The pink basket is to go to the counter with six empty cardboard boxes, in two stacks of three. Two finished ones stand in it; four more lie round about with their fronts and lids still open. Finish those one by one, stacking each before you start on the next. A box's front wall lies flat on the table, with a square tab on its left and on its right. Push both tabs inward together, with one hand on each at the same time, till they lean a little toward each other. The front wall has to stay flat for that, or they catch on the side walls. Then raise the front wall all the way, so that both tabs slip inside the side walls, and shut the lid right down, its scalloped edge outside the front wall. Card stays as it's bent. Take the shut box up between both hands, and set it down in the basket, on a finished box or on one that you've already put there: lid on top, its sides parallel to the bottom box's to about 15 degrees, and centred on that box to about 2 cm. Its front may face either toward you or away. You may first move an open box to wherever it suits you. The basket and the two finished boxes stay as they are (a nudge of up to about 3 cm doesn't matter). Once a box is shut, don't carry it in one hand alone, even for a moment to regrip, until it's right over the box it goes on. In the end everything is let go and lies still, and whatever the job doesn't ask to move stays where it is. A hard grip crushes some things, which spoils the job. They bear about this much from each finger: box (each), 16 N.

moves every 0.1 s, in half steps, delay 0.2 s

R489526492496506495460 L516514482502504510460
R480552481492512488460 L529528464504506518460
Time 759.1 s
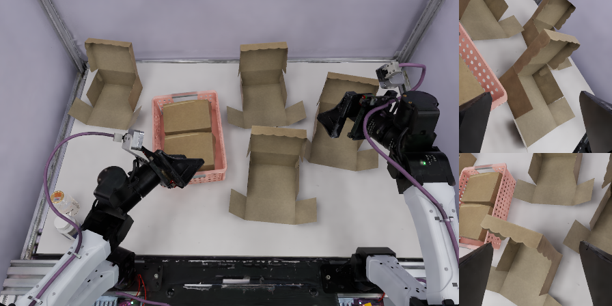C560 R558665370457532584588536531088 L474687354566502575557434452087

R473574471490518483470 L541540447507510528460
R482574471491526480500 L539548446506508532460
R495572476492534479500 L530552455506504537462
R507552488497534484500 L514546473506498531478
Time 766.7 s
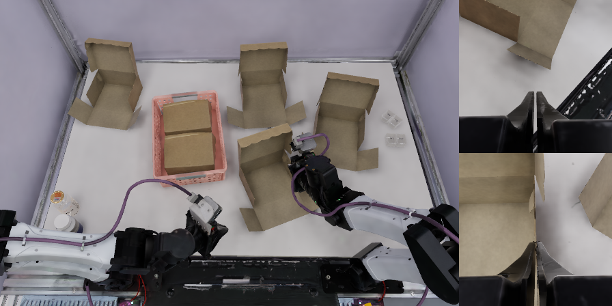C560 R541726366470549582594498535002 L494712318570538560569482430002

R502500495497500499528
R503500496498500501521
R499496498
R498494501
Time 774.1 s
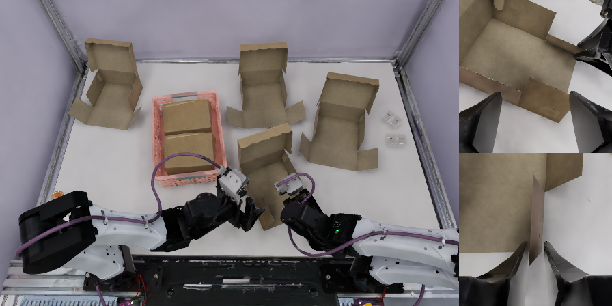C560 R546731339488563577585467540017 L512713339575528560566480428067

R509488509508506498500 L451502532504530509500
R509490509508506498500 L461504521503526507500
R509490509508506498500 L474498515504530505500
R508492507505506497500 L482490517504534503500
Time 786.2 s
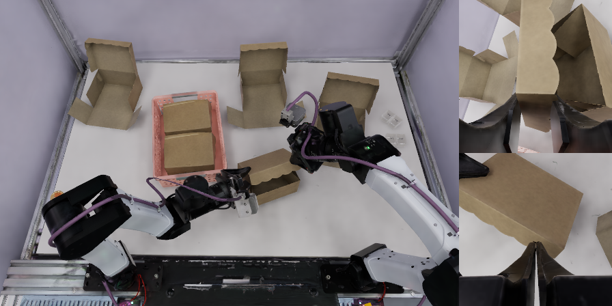C560 R535696357442569544562502578002 L512710353586514549525571435027

L502496499
L502496499
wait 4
L501498502500500500517
L501498502500500500517
L501498502500500500514
hold
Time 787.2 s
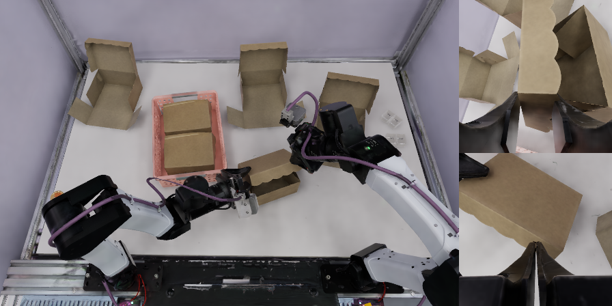C560 R535695357442569544562502578002 L512710353586514548525571434036

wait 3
R497504508 L473494490
R495510513 L444490480
R493512519 L423488472
R488524530 L427486477492492493500
R482532542503502501500 L444496484483486488500
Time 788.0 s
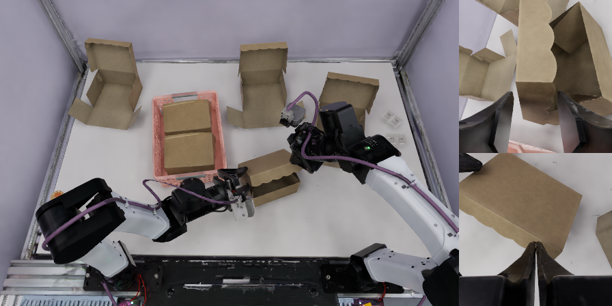C560 R535696357442569544562502578002 L508710351587514548525571434043

R486552531 L464518488472482487500
R491570518 L470530497463476487500
R501588497 L475530503461470483500
R506592488 L480524505459468479500
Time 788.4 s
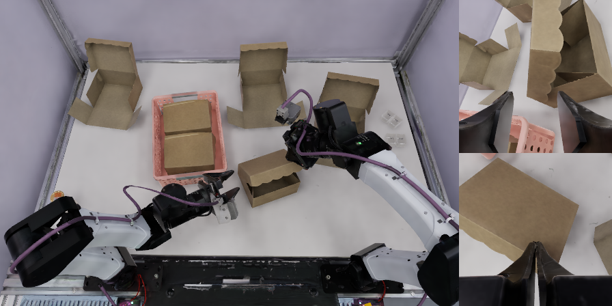C560 R533700361442569544562502578002 L501708347586512550531565431043

R506588488 L480524505460466477500
R503580492504504503500 L482526509458464478500
R500564500506504504500 L482530509458464478500
R496552506506502504500 L485530510458462478500
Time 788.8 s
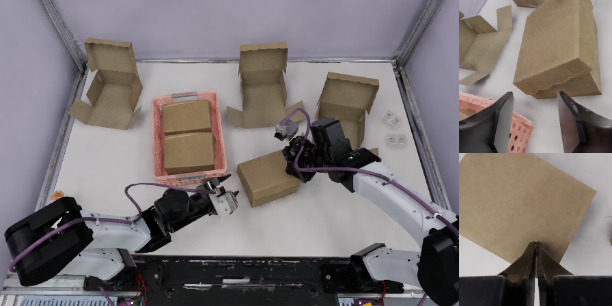C560 R535716358444571542563503578002 L500711347580514558546545424043

R494538507506502504500 L485528510460462477500
R495532504 L485526511460462477500
R497532504 L488524512460462477500
R496532502 L490522516460462477500
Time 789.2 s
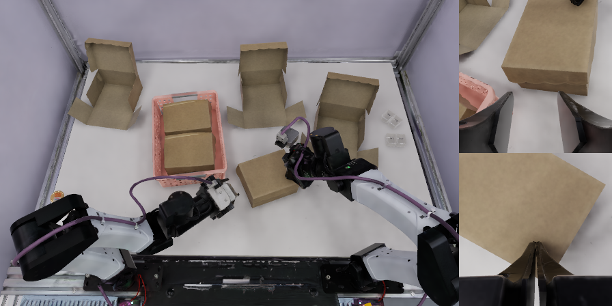C560 R535719358443569545563502577002 L499715346575518564559528424043

R504514494 L494518516462464476500
R512496483 L500512518462464476500
R523478487488502503500 L502508519464464475500
R531458492483504510500 L503508516464464475500
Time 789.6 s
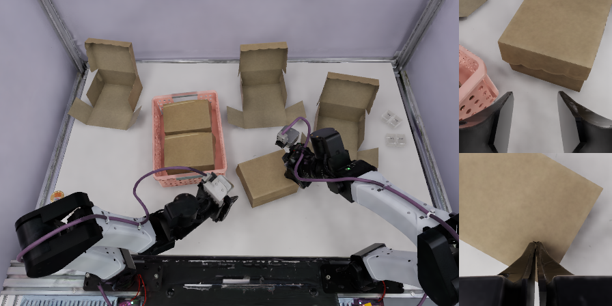C560 R534719358442568546563501577002 L497720346567525570571507430043

R548464513472506520500 L501510517465464477462
R558474525466506527500 L501512515466466479462
R547496515468500526500 L501506515474472482474
R540526510466494527500 L501506515474472483500
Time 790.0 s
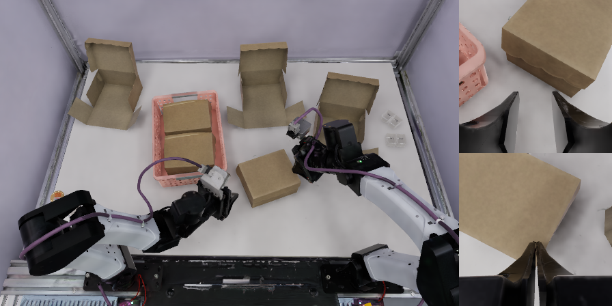C560 R541713361442567546568509573002 L498722347560531574579487441017

R533538509468492531500 L499506516474472483500
R528534513472492531500 L500504518478474486500
R515548513472496531500 L500504518478474486500
R491558504476494533500 L498506519476472487500
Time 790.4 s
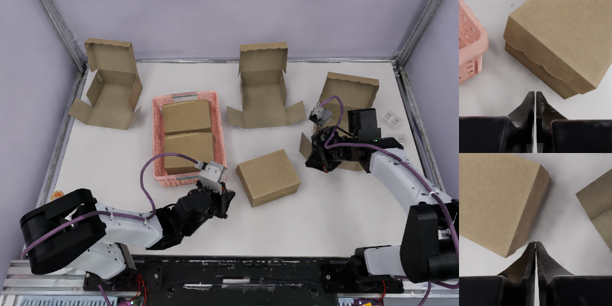C560 R551717366437567539570528565002 L499724347556537575583473451002

R479562503478496533500 L499504521478472486500
R461564507479500534500 L499502521478472486500
R451558508478502533500 L497504521478472486500
R444554502478504533500 L495504522479474488500
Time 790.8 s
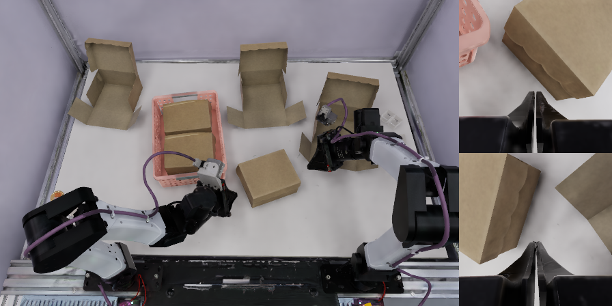C560 R552727369429563530566546559002 L500726347552543574584460463002

R450540497482502526500 L493500523485476492500
R462522489488502521500 L496504524480474490500
R476508487492500515500 L498506523476472487500
R483504484493498512500 L502514528476472487500
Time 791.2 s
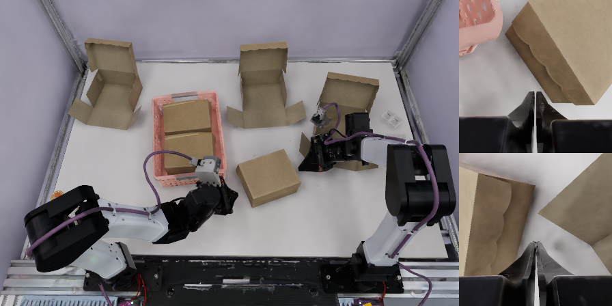C560 R547734371425559528564556554002 L500727348549547573584453474002

R485508478492496511500 L501520526480478490500
R487508477491496509500 L505522524485482492500
R487510477491496509500 L504516522490486494500
R489510476491496509500 L508506523494488492500
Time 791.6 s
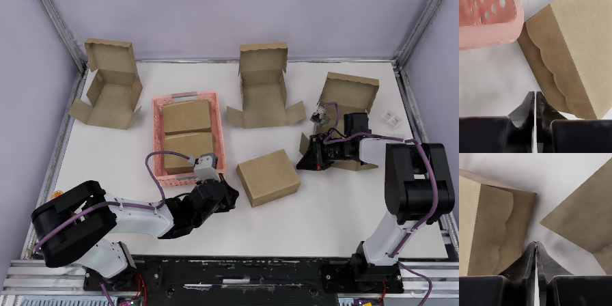C560 R546733373423557529563557553002 L500730350544553572584446489002

R491510482494498505500 L512500525496490491500
R495506489 L515496526498490490500
L515494528498490490500
L515488526500492491500
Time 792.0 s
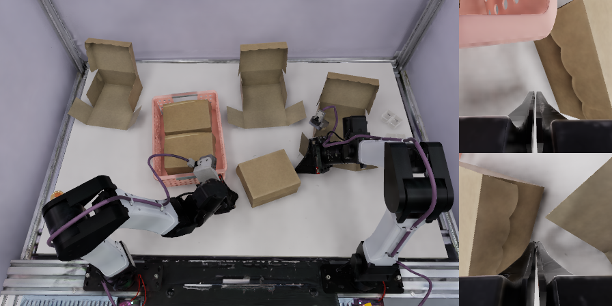C560 R545735370421556526560561552002 L500735350541558571584445496002

L514484524503494492500
L510480522506496493500
L509480520506496495500
L508482521506496495500
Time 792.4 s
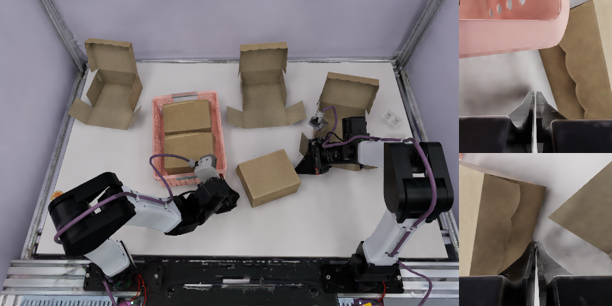C560 R544735370421555526560561552002 L501736351541559570583444499002

L508482521505496497500
L507484519505496497500
L504488514
L499498507
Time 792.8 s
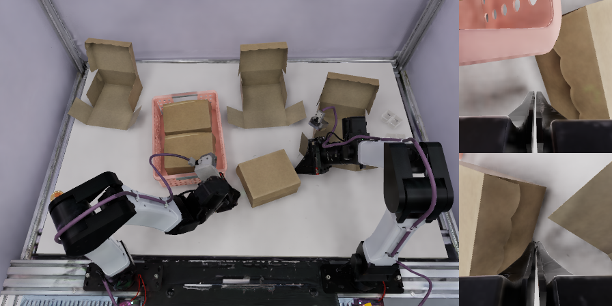C560 R544735370421555526560561552002 L502735352542557571582442499002

L495504503
L495504503
L495500503
L496500502
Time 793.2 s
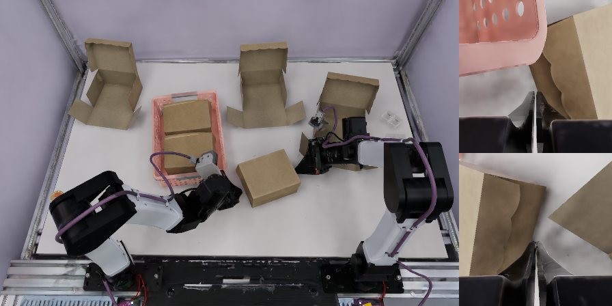C560 R544735370421555526560561552002 L502734353542556571581441499002

hold
hold
hold
hold
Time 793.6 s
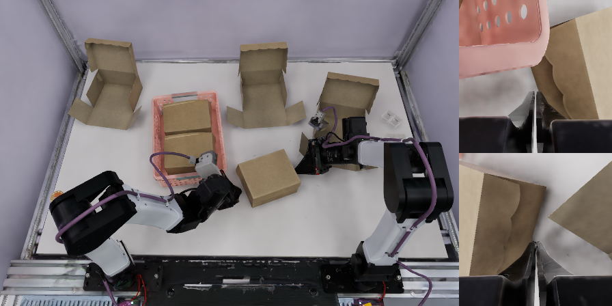C560 R544735369421555526560561552002 L502734354541556572581442499002

R491498495 L509498505
R480498490500498500500 L519498511500498500500
R467494487 L531494514
R462490489 L538492515
R467488496 L531494510
R468486493 L533492504
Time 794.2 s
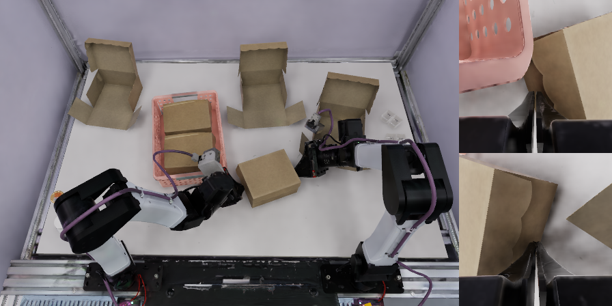C560 R542735367421556525559561552002 L504733356540555573581442499001

R469488490 L532490502
R470488488497496508500 L533490500499504494500
R470488488497492508500 L533490500500504491500
R470488488498492510500 L531490501499504489500
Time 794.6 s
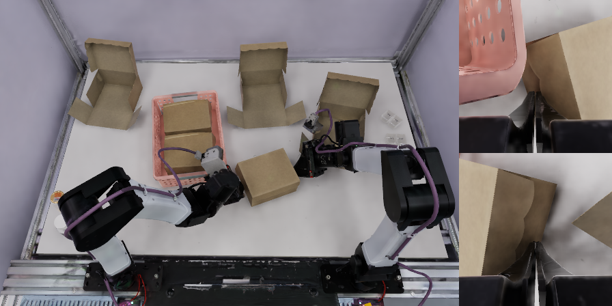C560 R541735368424558529564558551002 L505733357536557574584446501001

R472474487498492510500 L532470498499506489500
R471460485498492510500 L534450497499506489500
R478436473498496510500 L539426488499510489500
R485414459496498511500 L543402479500514487500
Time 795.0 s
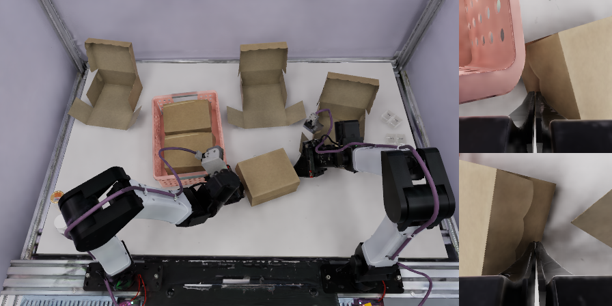C560 R541735368425559530564557550002 L505733357535558574585447502001

R498396435494506510500 L555374461500520482500
R510396413489510510500 L564360448502526481500
R510398404482520509500 L562352449502536481500
R505402407477526508500 L552348460500542482500
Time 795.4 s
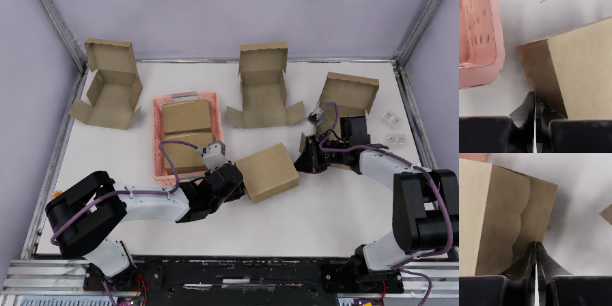C560 R541721366425555536565554553002 L505726356534560572586450501001

R473418447474526510500 L521360497500544482505
R448432483471526509500 L497370526498546481505
R427454519473520508500 L484396545497540479500
R427460546479518508500 L486410546499538479500
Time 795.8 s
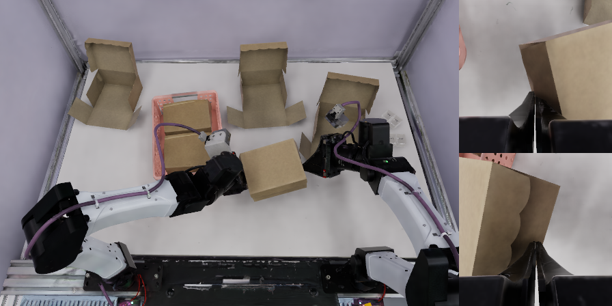C560 R543704357430553547571553546002 L506710354542560568586450491001

R437462554486516509500 L498432528500540482500
R439456568497516508500 L499448516499542485500
R436448584505514506500 L493454519498540486500
R435448586510512506500 L492462519498538487500
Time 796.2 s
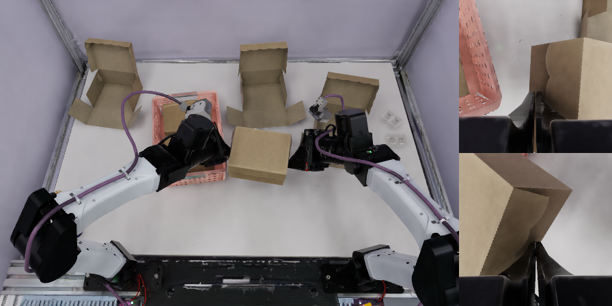C560 R533703359433560543574559533002 L496700368546559566584447489001

R433452592514512507500 L486472522497536488500
R433452592514512507500 L484486523496536491500
R435454591517510508500 L483492519494534492500
R430454595517510508500 L479494521494532492500
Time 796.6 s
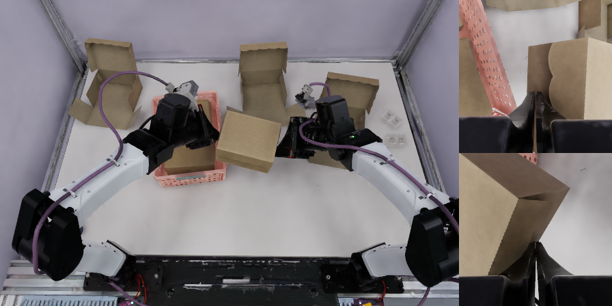C560 R525701367435562544575560528002 L488695377551557565582445483001

R430458595517510508500 L475496523494530492500
R431460592516508506500 L477496522496530491500
R428462591516508506500 L474500524496528491500
R428466591514508507500 L471502523496528491500
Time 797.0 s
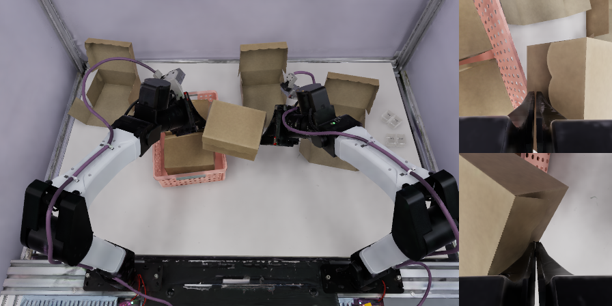C560 R516701376436562545576559527002 L479695386553557562581445481002

R430468586514508507500 L474502521496526491500
R426474586514508507500 L471504523496526491500
R426478586514508507500 L469506523497526493500
R428480583514508507500 L473506522497524493500
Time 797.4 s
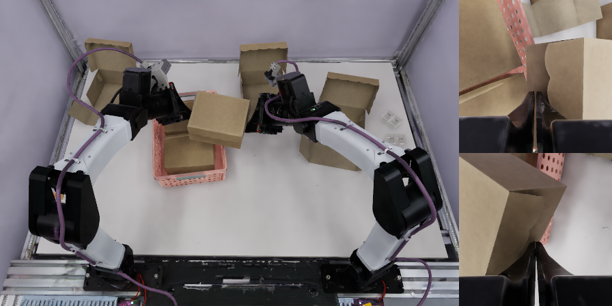C560 R507701385437562546577559526002 L470697395555558561581444480002

R426482582514506507500 L470510521496524491500
R423484581514506507500 L467514520496524491500
R427484579512506507500 L469514519498522490500
R430490571512506506500 L476514514497522488500
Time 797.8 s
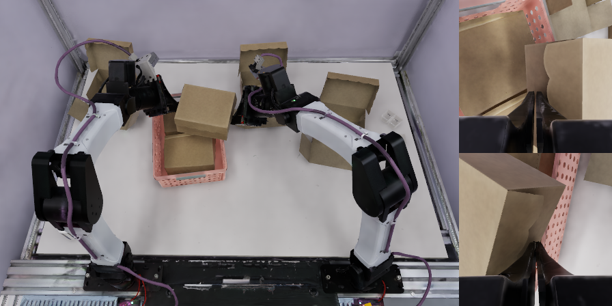C560 R497703394437561548577559526002 L460699403556558559581445478002

R438492560510506506500 L482512509497522488500
R448492553509506505500 L489508505497522488500
R455490546509506505500 L498504501498520487500
R462488540509506505500 L504502494497520488500
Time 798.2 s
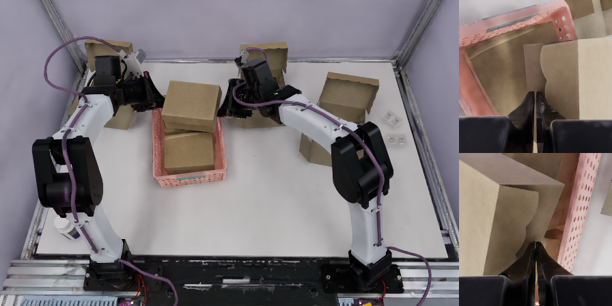C560 R488705402437560549576559526002 L450703409556559558581445478002

R468488535508504503500 L508500489497518488500
R471488532508504503500 L513498490497518488500
R472488531508504503500 L514498487496516486500
R473490528508504503500 L514500487496516486500
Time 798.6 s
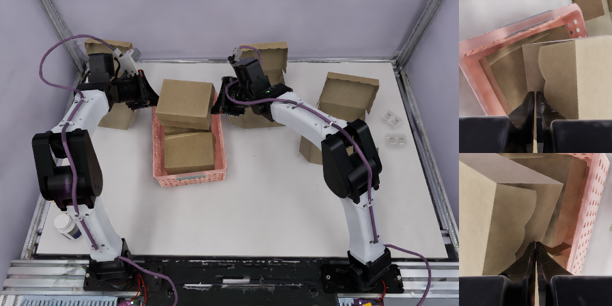C560 R484707405437560549576559526002 L446705412557559558581446476002

R473490528506504504500 L515500489496516486500
R473488528506504504500 L515500489496516486500
R479488525506504504500 L518496487496516486500
R482484522508504503500 L524494484496516486500
